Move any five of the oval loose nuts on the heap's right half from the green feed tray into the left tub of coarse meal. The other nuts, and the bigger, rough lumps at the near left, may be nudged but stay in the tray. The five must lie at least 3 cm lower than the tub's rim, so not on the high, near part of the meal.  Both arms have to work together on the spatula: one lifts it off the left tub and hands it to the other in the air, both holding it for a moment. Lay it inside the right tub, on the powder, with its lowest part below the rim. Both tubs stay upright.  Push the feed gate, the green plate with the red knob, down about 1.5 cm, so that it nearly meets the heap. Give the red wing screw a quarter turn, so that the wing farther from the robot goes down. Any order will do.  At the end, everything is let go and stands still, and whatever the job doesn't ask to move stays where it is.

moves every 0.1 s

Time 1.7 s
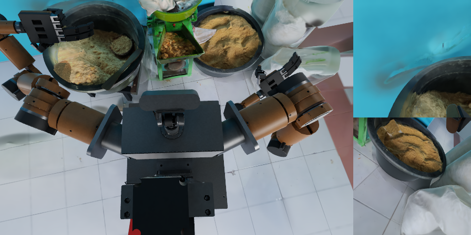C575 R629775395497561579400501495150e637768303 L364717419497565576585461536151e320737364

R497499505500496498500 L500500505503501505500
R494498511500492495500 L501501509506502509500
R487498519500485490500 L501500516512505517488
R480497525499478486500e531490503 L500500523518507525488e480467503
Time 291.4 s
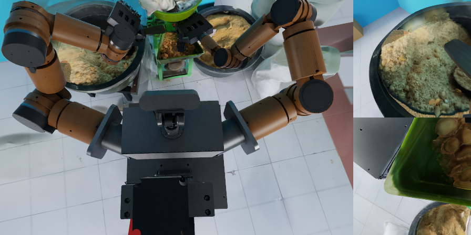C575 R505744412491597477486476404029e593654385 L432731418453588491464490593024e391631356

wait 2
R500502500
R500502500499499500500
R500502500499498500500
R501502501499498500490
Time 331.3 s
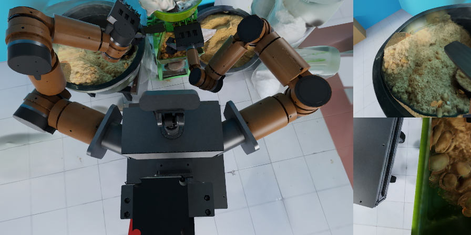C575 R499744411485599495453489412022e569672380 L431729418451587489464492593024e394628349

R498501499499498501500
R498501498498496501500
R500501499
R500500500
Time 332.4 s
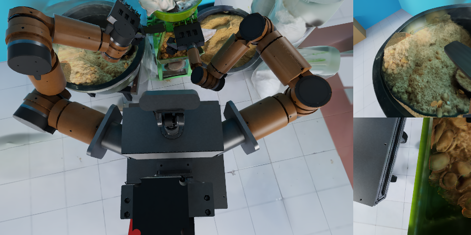C575 R499744411485599493456487411022e570671381 L431729418451587489464492593024e394628349

R499502500499500498500
R499502499
hold
hold
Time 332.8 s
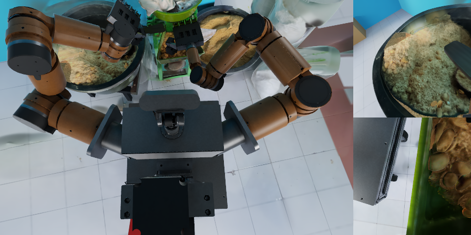C575 R499744411487599493456488411022e570671381 L431729418451587489464492593024e394628349

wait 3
R500501500500500499500
R499502499499500499494
R499502499499500499494
hold
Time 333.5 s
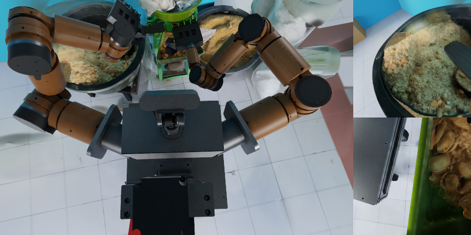C575 R498745411488599492456487411015e569671381 L431729418451587489464492593024e394628349

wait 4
R500501499
R500501499500500500495
R500501500500500500495
hold
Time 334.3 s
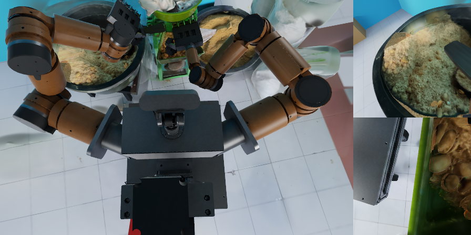C575 R498745411488599492456487411010e569672380 L431729418451587489464492593024e394628349

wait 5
R500499500
hold
R500498499
R500497499501500501500
R499496499
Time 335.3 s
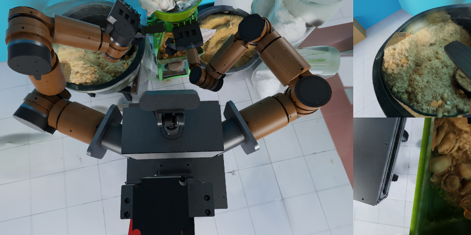C575 R498745410487599493456488411010e569671380 L431729418451587489464492593024e394628349

R499495499502499501500
R499494498503499502500
R499494497504499502500
R499496499
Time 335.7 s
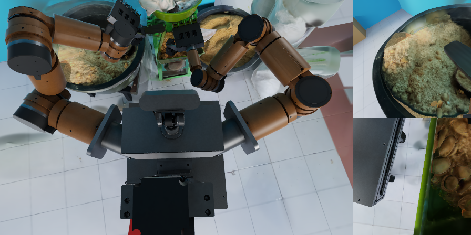C575 R498742410485599497457490410010e569671380 L431729418451587489464492593024e394628349

hold
hold
hold
R499498500502500505500 L500501500499501501500
R499496500504499509500
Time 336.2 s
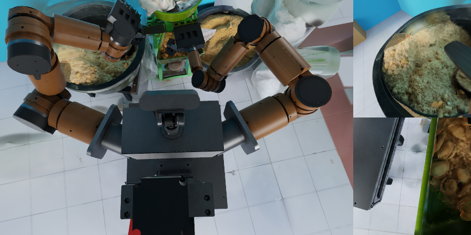C575 R497741410480598499458490410010e569671380 L431729418450586489465492593024e394628349

R498491497506496508500
R495485495508494508500 Le494504512
R492484494510491499500 Le493505514
R491483493512489491500
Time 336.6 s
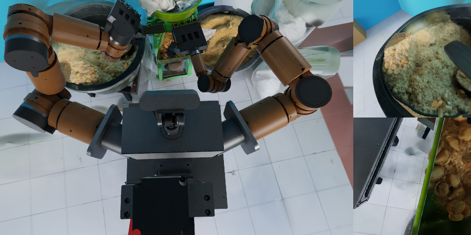C575 R495735407475596510469501405010e569670379 L431730418451586488465492593024e393628351

R488481493514489491500 L506501492
R487481493515490491500e494492491 L512501484500501501500
R489484494512493494500e495498494 L517501479500503501500
R492488495509495498500 L519501475500504501500e509502498
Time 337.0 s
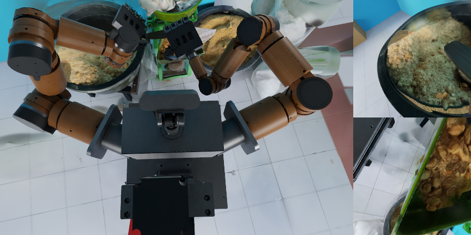C575 R490727404482595526484523404010e567667375 L437730411450586489467492594024e397628348

R496493497505497499500 L518500475500506501500e507502498
L519501476499507501500
L516500480500506502500
Re501508505 L513499483500505501500
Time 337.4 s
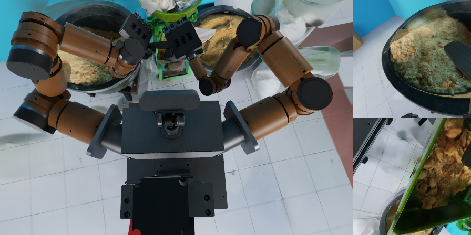C575 R489726404483594529485526405010e566666375 L445731402447585494476492597024e401628345

Re501508505 L507499490
L501499498
hold
hold
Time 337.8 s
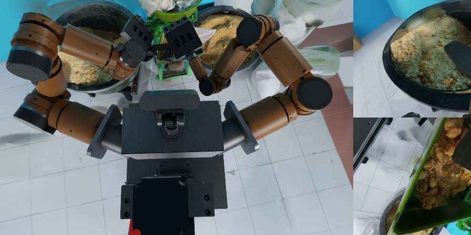C575 R489726404483594528485526405010e567667376 L446731400447584494477492597024e401628345

hold
hold
hold
hold
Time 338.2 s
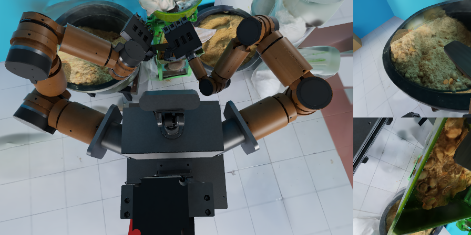C575 R489726404483594529485526405010e567668376 L446731400447585494477492597024e401628345

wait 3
R500501500
R501502500
R502502500
hold
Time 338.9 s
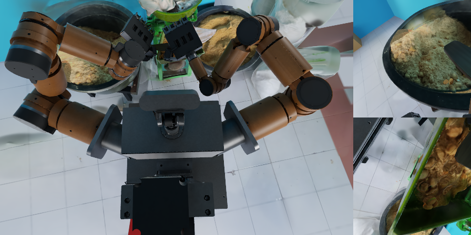C575 R490727404482594529485526405010e567668376 L446731400447585494477492597024e401628345

R501502500
R501502500e501509505
R500502500e502509506
R500502500500501500518
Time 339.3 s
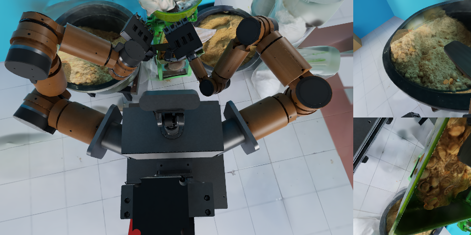C575 R490727404483594529485526405010e567670378 L446731400447585494477492597024e401628345

R500500500500500500518
R500500499
R500499499
hold
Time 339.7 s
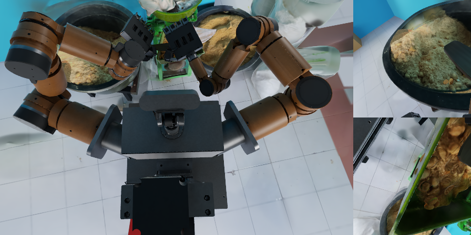C575 R490727404483594529485526405027e567670378 L446731400447585494477492597024e401628345

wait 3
R502498499
R504497499500500501500
R505498499500500503500
R506498499499499504500
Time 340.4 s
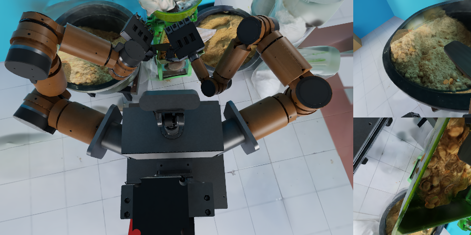C575 R491726403479594528485525404027e568670378 L446731400447585494477492597024e401628345

R503498498500498501500 L499499502
R499498497502498498500 L497499504501499499500
R496496494505497496500 L493499509501496499500e500499498
R494494493507495495500 L489499514500495499500e497500502
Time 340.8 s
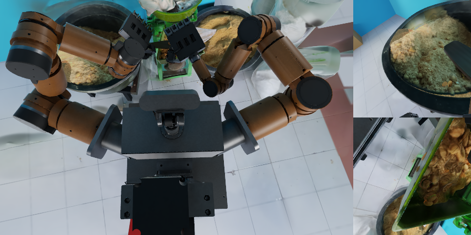C575 R491725401481593532490531405027e568668377 L444730403448585493474492596024e400628346

R493493492506494496500e499497498 L486499519500495499500
R494493492507495495500e499498498 L484499522501495499500
R495495493507496495500 L482499523501495499500
R494494493507495496500 L481499524500496499500
